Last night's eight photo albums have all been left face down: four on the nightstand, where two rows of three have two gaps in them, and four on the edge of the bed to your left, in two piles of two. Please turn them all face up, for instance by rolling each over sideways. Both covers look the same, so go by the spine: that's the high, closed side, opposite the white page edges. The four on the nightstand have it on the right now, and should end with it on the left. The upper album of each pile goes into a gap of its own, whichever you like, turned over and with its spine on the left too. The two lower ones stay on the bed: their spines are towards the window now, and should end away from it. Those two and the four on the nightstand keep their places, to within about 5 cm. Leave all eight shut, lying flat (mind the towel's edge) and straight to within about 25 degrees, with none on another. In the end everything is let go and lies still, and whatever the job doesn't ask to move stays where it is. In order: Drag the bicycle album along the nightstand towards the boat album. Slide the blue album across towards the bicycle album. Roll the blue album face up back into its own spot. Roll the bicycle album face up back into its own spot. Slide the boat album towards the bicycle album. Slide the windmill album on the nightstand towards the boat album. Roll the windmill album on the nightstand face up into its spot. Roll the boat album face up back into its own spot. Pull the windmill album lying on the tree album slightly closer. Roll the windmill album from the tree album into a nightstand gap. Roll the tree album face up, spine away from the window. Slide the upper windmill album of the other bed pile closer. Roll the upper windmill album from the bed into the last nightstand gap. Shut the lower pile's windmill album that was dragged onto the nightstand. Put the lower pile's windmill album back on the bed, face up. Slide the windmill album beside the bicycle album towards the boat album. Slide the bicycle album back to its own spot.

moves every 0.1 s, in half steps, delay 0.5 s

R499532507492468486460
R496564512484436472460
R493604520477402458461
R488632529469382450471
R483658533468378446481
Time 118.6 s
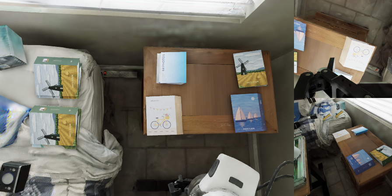C580 R546626220520598509407522469087e587530113

R480674536469380444491
R477684533484400450500
R476686531497420460500
R476640520501452480500
R474636517517468495500
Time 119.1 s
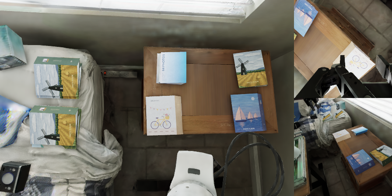C580 R547642223539591514445536425046e582527128

R473632524532474504500
R474642527547472516500
R478658522551470525500
R485662517547466531500
R489660515542462535500e442626661
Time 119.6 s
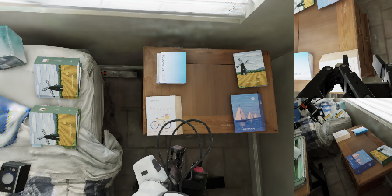C580 R546671226551578535499542409046e573527161

R487640512532464537500
R488618509524468533500
R490574508516480524500
R490538508510490515500
R486510512507496508500
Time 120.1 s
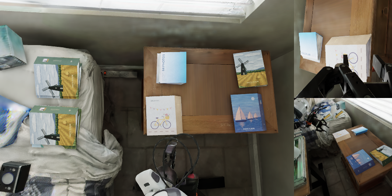C580 R543695231530567567512567427046e566539187

R484496515507498506500
R487490516506498504500
R492492512506498504500
R497492510
R500494506
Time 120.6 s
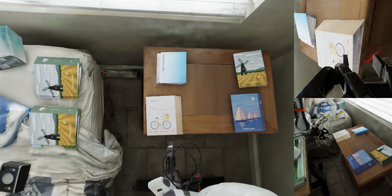C580 R544711230512565576512575434046e561554203

R501496504
R503496501
hold
hold
hold
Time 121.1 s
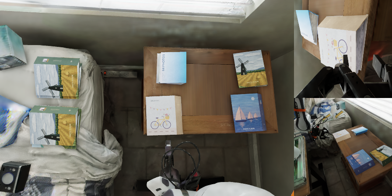C580 R542710232510563577511576436046e561554203

hold
hold
hold
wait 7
R498512518
R497522536498502501500
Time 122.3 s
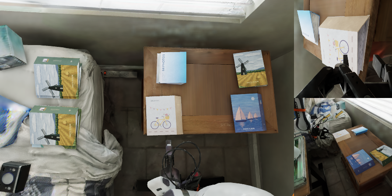C580 R542709232510562578511577437046e561554202

R498534555
R498548565497506499500
R500560558493506499500
R501568547492504497500
R503562529490502497500
R503552514490500497500
R501544504490500496500
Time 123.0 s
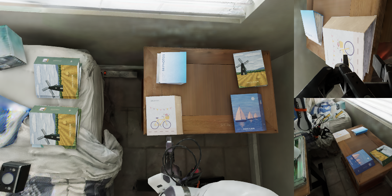C580 R542709238509560579511579439046e561555203

R500536500490500496500
R500532500492500497500
R500530500492500497500
R503528501492502497500
R503522501494502496500
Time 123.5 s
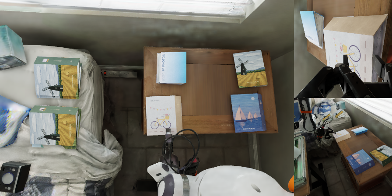C580 R543713244510560579509579439046e561559207

R501512502
hold
R499498496
R499494496
R499492496
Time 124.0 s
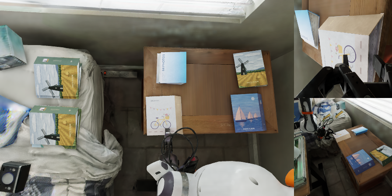C580 R543717244511563577510577437046e562561208

R499492496
R501492497
R501494497
R504494499
R504494499
R502494499
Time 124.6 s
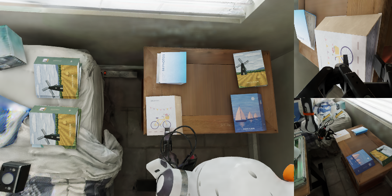C580 R542718244511563577511576436046e562563209

R502494499
R502494499
R500494500
R501494502
R501494502
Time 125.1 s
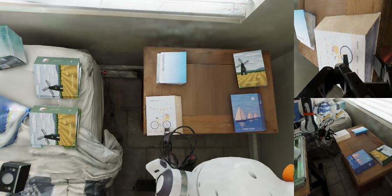C580 R542718244512563577510576436046e562562209

R501494502
hold
hold
hold
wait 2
R500502500501500502460
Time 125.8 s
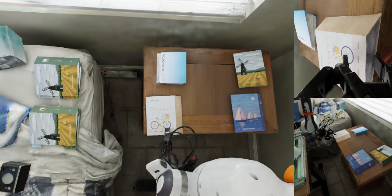C580 R543717244512563577510576436046e562562209

R500502500501500502460
R500502500501500502460
R498502501501500502467
R498502501501500502476
R499500503501500502486
R499500503501500502493
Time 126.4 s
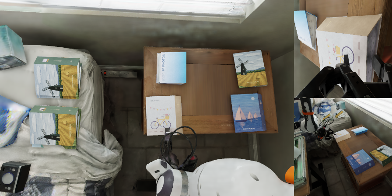C580 R543717244512563577510576436034e562562209

R499500503501500502493
R499500503501500502493
R499500503
R499500503
R499500503
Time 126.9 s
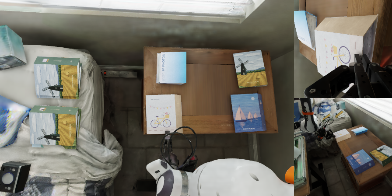C580 R543717244512563577511576436008e562562209

R499500503
R499500503
hold
R512490491
R523478482500504500493
R548480470500508500493
R572480458499512498493
R604486452499516498493
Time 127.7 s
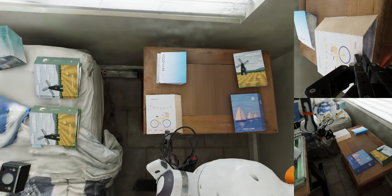C580 R543717244511563577510576436008e562561209

R624490450499518498493
R647492454499518498493
R660494458497518499493
R665494466497518499493
R668494472497518499494
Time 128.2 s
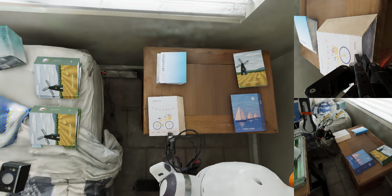C580 R549716240513563577507577436007e564560208

R653502478497516499494
R638512479497516499494
R594514482497512499495e525512514
R557516481496510500495e509512512
R528516483496506500495
